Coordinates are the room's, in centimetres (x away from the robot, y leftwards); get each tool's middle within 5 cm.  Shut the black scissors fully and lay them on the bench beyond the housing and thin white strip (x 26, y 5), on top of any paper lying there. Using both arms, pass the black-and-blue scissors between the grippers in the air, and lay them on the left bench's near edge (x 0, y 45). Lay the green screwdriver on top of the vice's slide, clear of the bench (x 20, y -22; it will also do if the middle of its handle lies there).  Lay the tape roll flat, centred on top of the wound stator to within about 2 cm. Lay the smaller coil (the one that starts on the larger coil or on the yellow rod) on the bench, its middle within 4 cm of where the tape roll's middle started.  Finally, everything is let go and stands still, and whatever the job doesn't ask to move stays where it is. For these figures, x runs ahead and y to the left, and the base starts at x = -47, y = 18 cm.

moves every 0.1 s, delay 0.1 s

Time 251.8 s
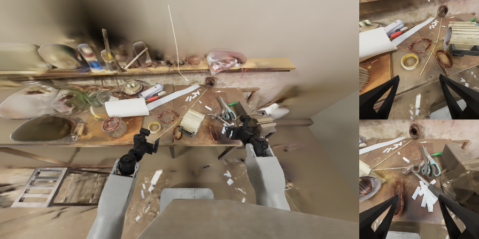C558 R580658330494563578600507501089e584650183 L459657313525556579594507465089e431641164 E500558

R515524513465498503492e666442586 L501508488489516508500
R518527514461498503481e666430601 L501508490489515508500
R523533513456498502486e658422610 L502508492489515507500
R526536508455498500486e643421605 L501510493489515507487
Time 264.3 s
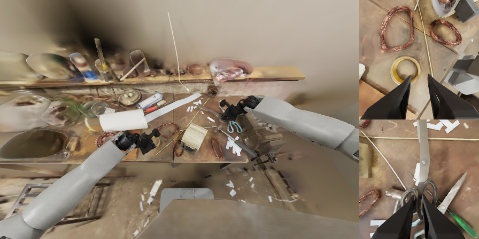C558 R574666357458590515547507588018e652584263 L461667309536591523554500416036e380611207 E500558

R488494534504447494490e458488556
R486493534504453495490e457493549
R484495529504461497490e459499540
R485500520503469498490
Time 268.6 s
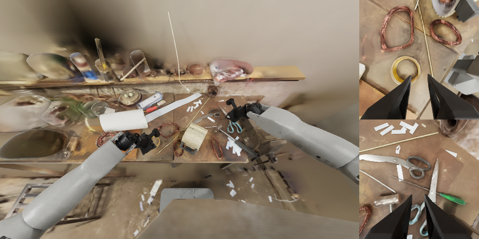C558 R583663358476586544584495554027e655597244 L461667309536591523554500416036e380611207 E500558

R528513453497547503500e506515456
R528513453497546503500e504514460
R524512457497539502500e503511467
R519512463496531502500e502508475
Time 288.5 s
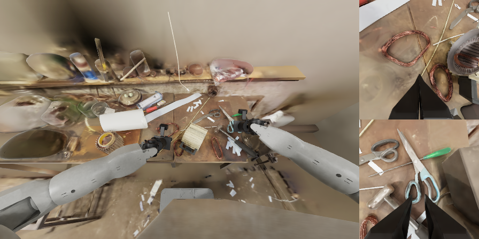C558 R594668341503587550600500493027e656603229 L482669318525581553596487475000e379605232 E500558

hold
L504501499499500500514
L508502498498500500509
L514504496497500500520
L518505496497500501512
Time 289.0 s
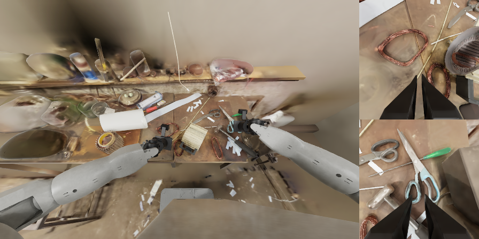C558 R594668341503587550600500493027e656603229 L484670317525582551596486475012e380607232 E500558

L518506496497500501519
L517506497497500500513
L513507499499499500508
L510509499
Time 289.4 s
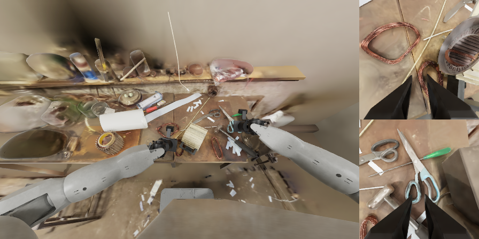C558 R594668341503587550600500493027e656603229 L491672315525585547596485475032e385612234 E500558

L506507499
L502503501
L498501502
L497500502
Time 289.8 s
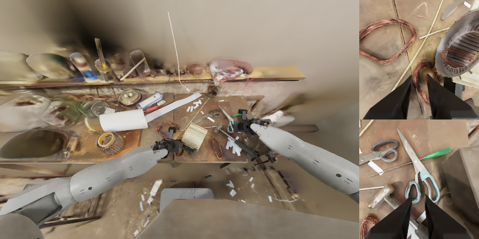C558 R594668341503587550600500493027e656603229 L493674315525585547596485476033e387614234 E500558

L497500501
L498500501
L498500501
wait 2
L499503501
L499506501
L499506500
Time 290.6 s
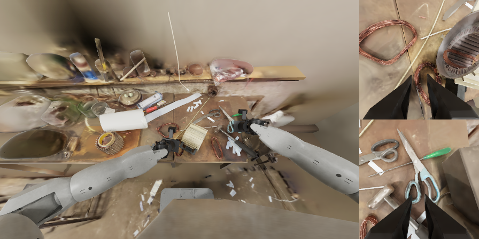C558 R594668341503587550600500493027e656603229 L493675315524584548596486476033e387614234 E500558

L500507498
L500508498
L499507499
L500506499
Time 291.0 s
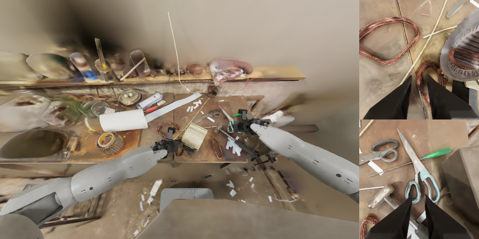C558 R594668341503587550600500493027e656603229 L492677315524584548596486476033e387614234 E500558

L501505499
L501506498
L502506498
L502506498
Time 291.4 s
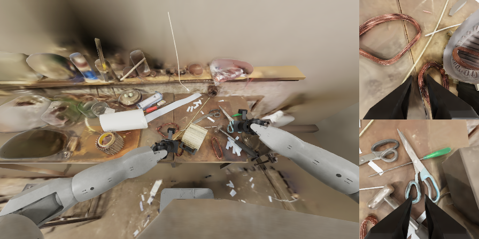C558 R594668341503587550600500493027e656603229 L491679316524584548596487476033e387615234 E500558

L502506499
L500500500
L500500500500500500500
hold
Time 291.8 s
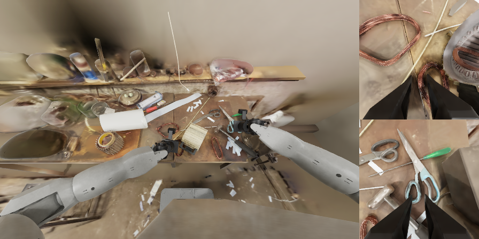C558 R594668341503587550600500493027e656603229 L492679316524584549596487476033e387615234 E500558

hold
L501502499499501501488
L501503499499503503488
L502503499499503502473
L504502498499502500480
L502501499500500500488
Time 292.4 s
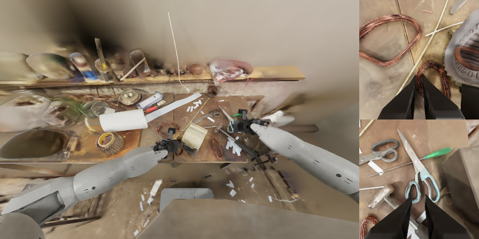C558 R594668341503587550600500493027e656603229 L491679316522585548596489475013e388615234 E500558

L502501498500500500488
L502501498499501500488
L501501498
hold
L500502499
L500501499
L497493499
L495486500
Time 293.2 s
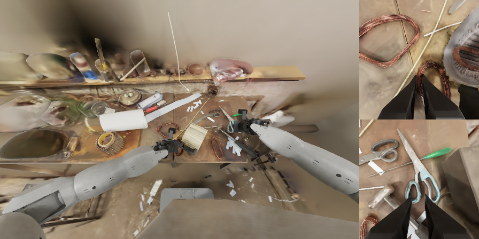C558 R594668341503587550600500493027e656603229 L492679316523585548596489474013e388615235 E500558

L489480502
L482477506
L477478509
L478480509
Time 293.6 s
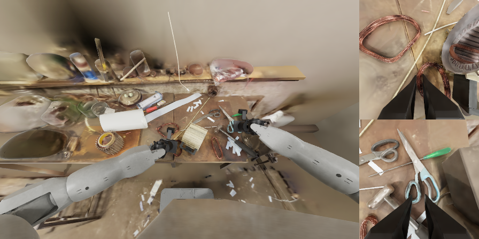C558 R594668341503587550600500493027e656603229 L489675314523586545596488473013e385612234 E500558

L487487506
L495493505
L499496504
L501495504
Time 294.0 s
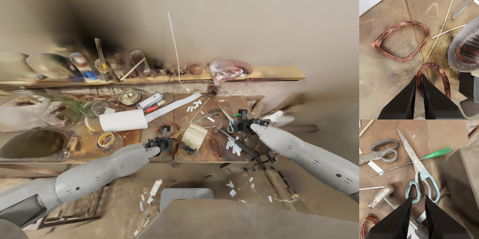C558 R594668341503587550600500493027e656603229 L483672315522586546596490474013e381608233 E500558

L501495504
L500496504
L500496503
L500497502
L500498502
hold
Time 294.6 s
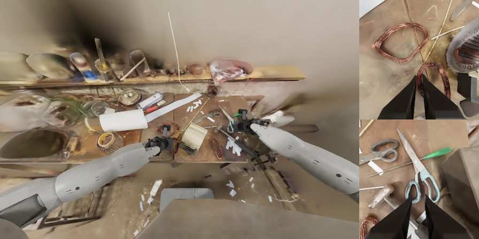C558 R594668341503587550600500493027e656603229 L484671316522586546596489474013e381607233 E500558

hold
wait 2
L493500502500505500490
L486500505500510500490
L470500510501516501490
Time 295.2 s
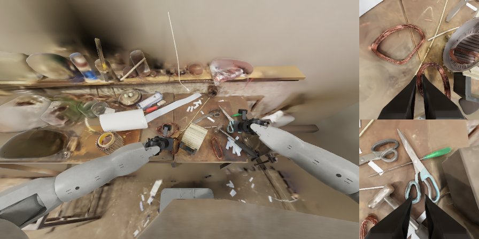C558 R594668341503587550600500493027e656603229 L485670316527585545594486468013e380606234 E500558

L457502515501520502490
L451501517501523503490
L449501518501524503490
L452500518501525502490
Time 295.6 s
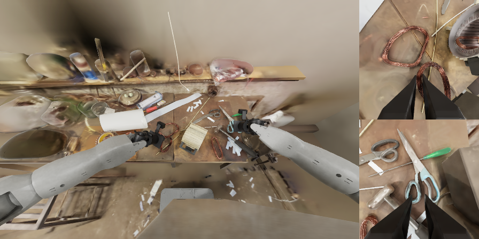C558 R594668341503587550600500493027e656603229 L473670321540584536580487442013e372594234 E500558

L451500518501527502490
L457504517501523502490
L463507516501518502490
L476514512501508502490
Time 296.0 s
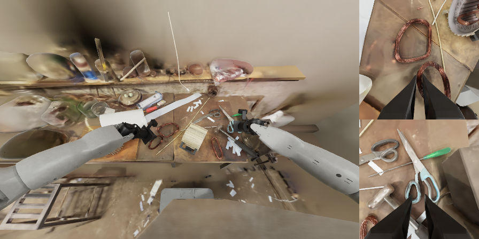C558 R594668341503587550600500493027e656603229 L459672325549585522557488419013e368585236 E500558

L492519505
L502519498
L505519495
L502511497499501500514
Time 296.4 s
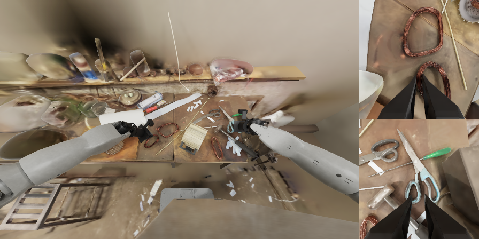C558 R594668341503587550600500493027e656603229 L454677328548585521555489417013e369585237 E500558

L500505498500500500512
L500502499500500500511
L500502498
L500502498
